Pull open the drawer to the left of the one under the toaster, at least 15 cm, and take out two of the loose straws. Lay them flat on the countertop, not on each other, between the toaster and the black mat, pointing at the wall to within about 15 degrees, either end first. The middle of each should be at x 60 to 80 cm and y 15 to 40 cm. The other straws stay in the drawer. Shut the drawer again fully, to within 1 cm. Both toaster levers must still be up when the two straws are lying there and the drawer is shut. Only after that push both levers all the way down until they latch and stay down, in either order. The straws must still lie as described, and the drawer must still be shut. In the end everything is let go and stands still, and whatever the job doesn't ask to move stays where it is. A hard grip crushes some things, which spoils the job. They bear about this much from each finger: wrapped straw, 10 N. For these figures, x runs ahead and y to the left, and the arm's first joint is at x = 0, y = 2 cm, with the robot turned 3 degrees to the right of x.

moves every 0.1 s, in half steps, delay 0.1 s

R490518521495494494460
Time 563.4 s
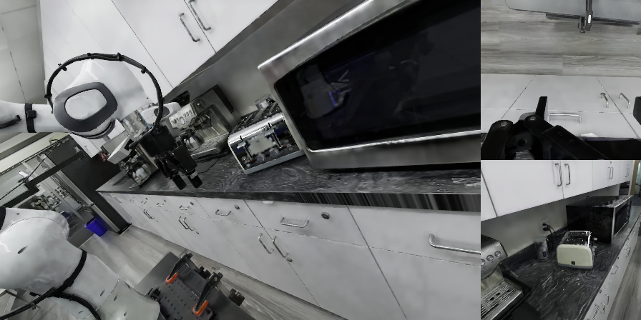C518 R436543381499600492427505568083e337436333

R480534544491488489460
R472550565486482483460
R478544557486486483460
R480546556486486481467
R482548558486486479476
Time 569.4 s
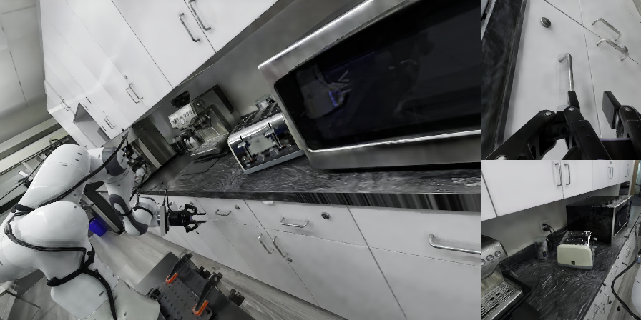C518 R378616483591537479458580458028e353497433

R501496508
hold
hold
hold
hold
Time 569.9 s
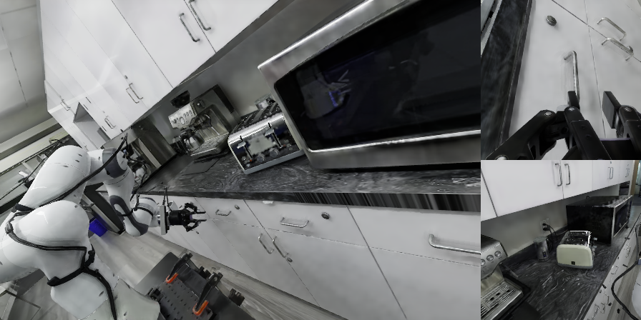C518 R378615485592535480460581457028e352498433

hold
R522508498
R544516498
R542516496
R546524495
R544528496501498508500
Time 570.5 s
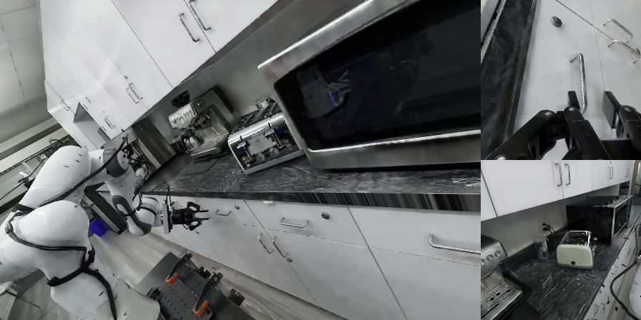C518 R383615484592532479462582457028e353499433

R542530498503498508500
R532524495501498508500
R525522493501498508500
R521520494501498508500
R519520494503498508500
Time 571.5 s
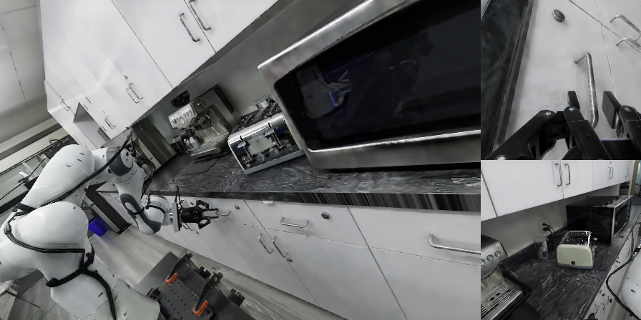C518 R393619484592532480462582456028e357500433

R508516495503498508472
R503514494503498508475
R504510496503500508484
R506504499503500506492
R506504499503500506492
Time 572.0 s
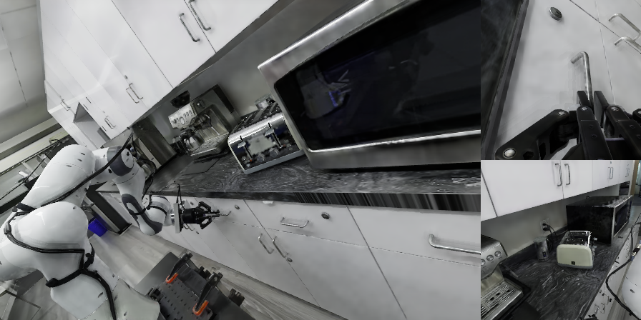C518 R393621484592533480462581456009e358500433

R506504499503500506492
R506504499503500506492
R506504499503500506492
R506504499503500506492
R506504499503500506492
R506504499503500506492
R506504499503500506492
R506504499503500506492
R506504499503500506492
R506504499503500506492
R506504499503500506492
R506504499503500506492
R506504499503500506492
R488502485503500506492
R473500471503500506492
R453500449503500506492
R432500427503500506492
R416500410503500506492
R405500397503502506492
R400500392503502506492
R400500392502504504492
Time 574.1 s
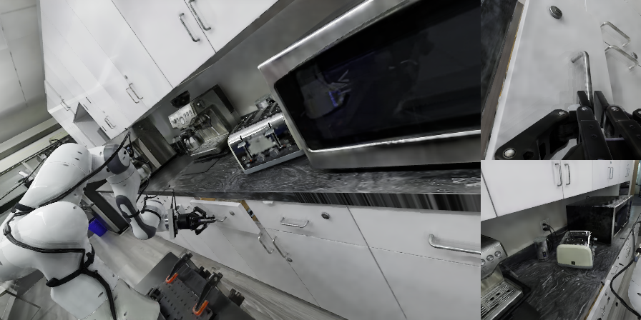C518 R386621476592534481462581456009e356497433

R403500393502504504492
R405500397502504504492
R407500401503502506492
R409500401503502506492
R409500401503502506492
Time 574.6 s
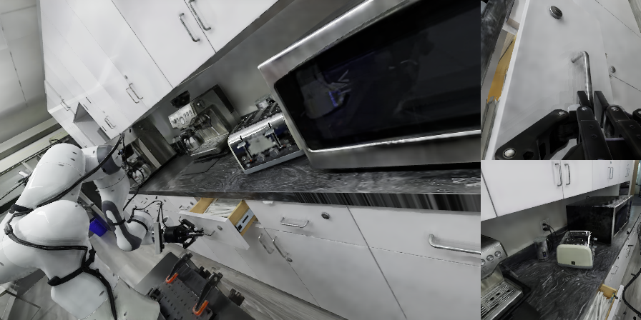C518 R372621462592533481462581456009e350494432

R414500406502504504492
R430500423502504504492
R439500432502504504492
R448500439502504504492
R452500445502504504492
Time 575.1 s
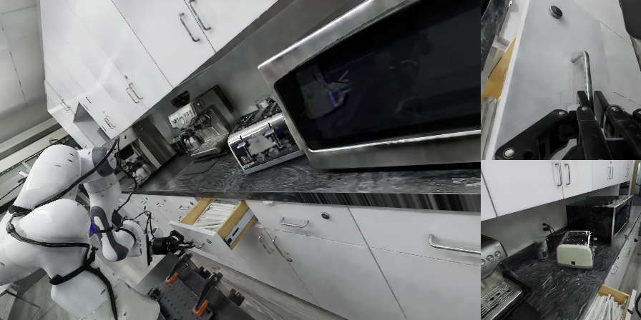C518 R362621451592534482462581455009e345492431

R455500448502504504492
R457500452502504504492
R461500454502504504492
R463500456502504504492
R463500457502504504492
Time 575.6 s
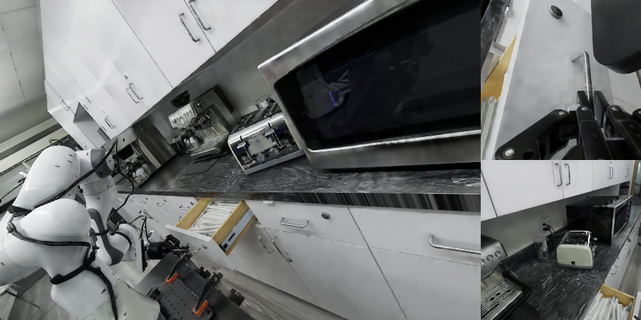C518 R358621446592533482462581455009e343492430

R463500457502504504492
R463500457502504504492
R468500461502504504492
R472500467502504504492
R475500470502504504492
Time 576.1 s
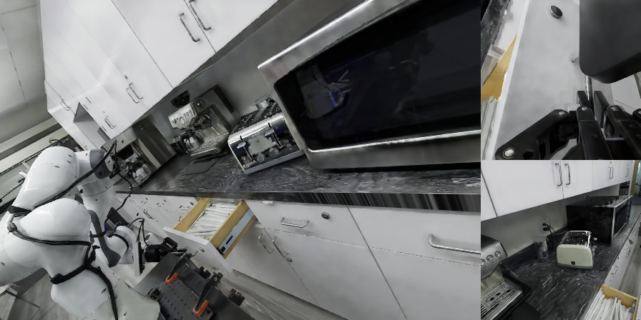C518 R355621444592534482462581455009e342492430

R479500472502504504492
R479500472502504504492
R479500472502504504492
R479500474502504504492
R484500478502504504492
R486500479502504504492
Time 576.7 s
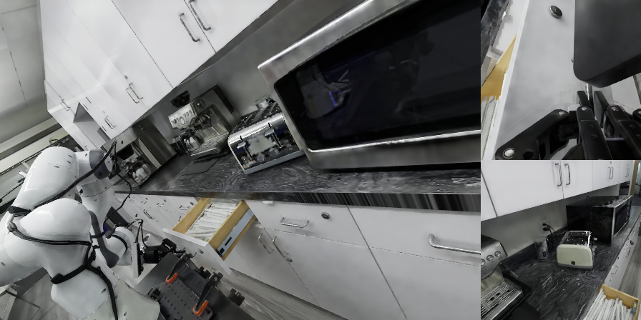C518 R354621443592534482462581455009e341492430

R486500481502504504492
R488500483
R491500487
R495500490
R502498496
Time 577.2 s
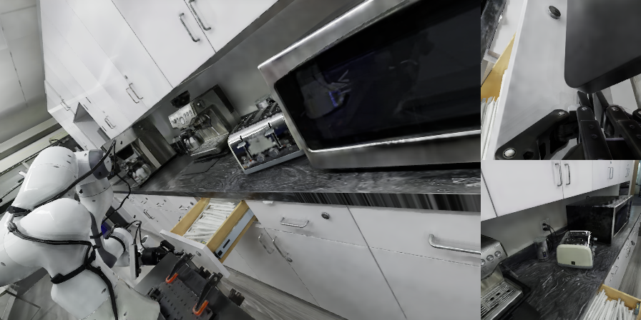C518 R352621441592535481460581456009e341492429

R504498500
R506498501
R506498501
R506498503
R506498503
R506498503
R506498503
R506498503
R506498503
R506498503
R506498503
R502500500500500498520
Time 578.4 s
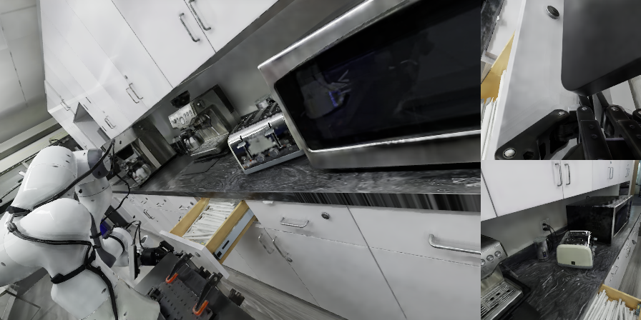C518 R352621440591536480459580457009e341491429

R500500496500500498520
R500500496500500498519
R496500498500498500510
R461478510499494506500
R430456521497490514500
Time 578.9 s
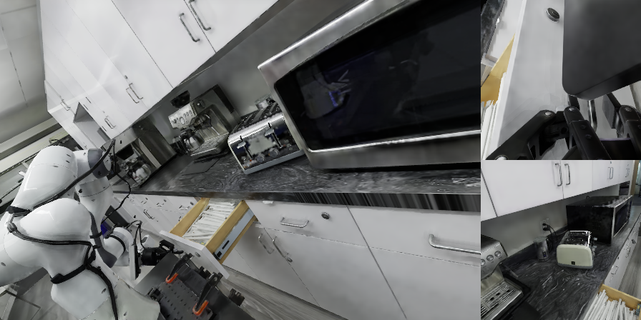C518 R353621440591536479459581458028e341490429

R428438525495482527500
R440424526492476537500
R466420520488472543500
R487418515489470547500
R503422514489466547500
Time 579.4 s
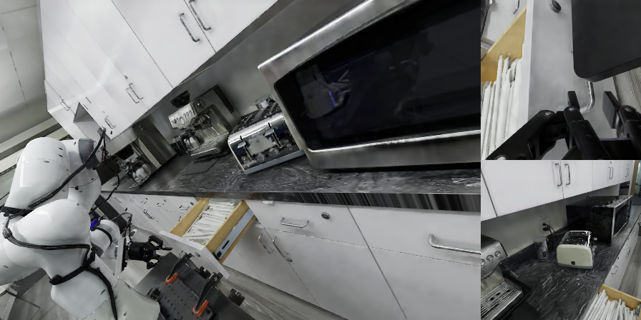C518 R342612443585551485449572453028e345477424

R509424513491464547500
R519428512493462547490
R527432511493462547490
R549438507495464547493
R567444503497466547500
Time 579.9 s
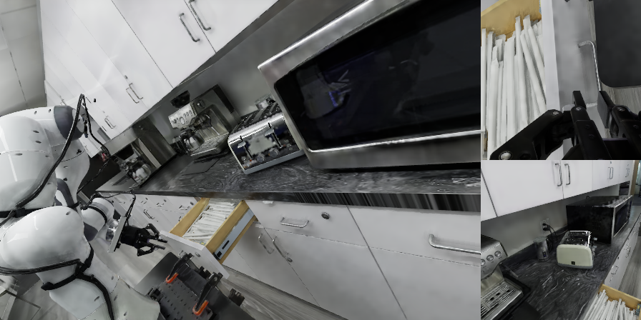C518 R344601444566575491435550443018e359455410

R582454498501468544500
R584460493500470538500
R574466492501474530500
R544472498502478518500
R528476501502480516500
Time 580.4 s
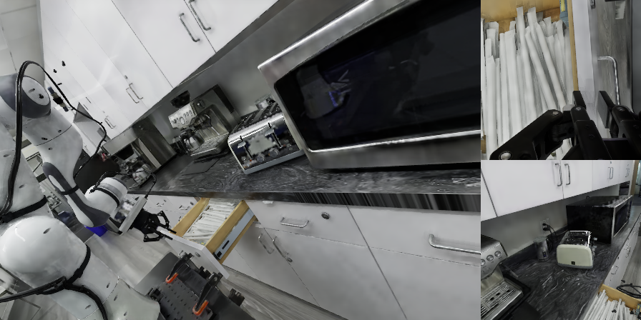C518 R360596442543590496429531437018e367440389

R517480506501480514500
R517482508499480514500
R519484510499482512500
R517486512499484510500
R513488513501484510500
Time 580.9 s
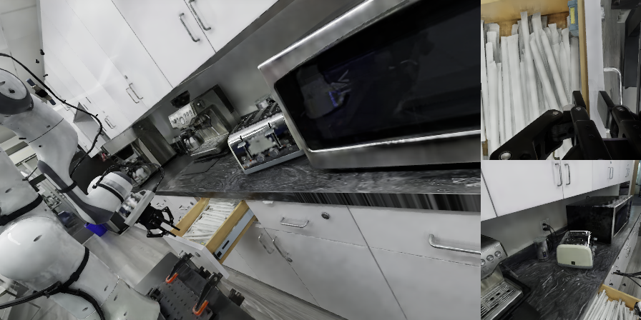C518 R366594440535594498429525434018e366436381

R510488515501484510500
R509488513499484510500
R509488513499484508500
R506490516501484506500
R500492516500484504500
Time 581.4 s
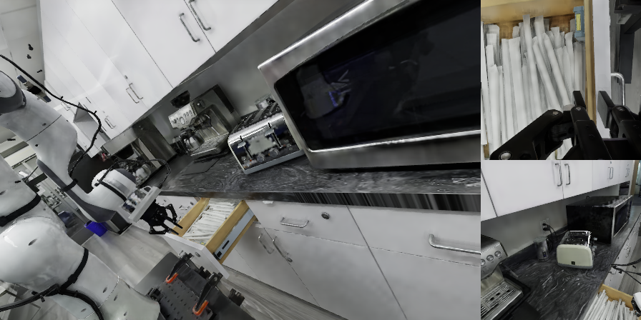C518 R370593440530595498429521433018e365435378

R493494515500486502500
R492494517500486502500
R490494517500486500500
R490494517500486500500
R491494515500490500500
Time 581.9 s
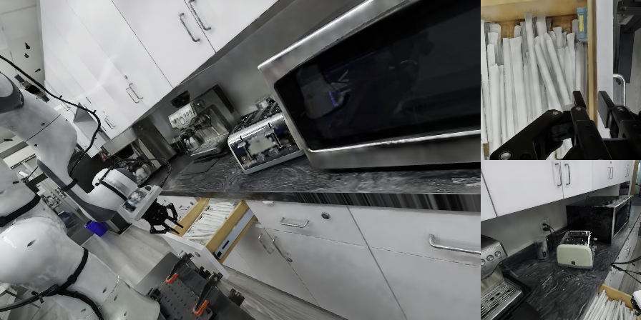C518 R370593440529596499430520432018e365435378

R491496515500492500500
R493496513
R495498509
R496500504
hold
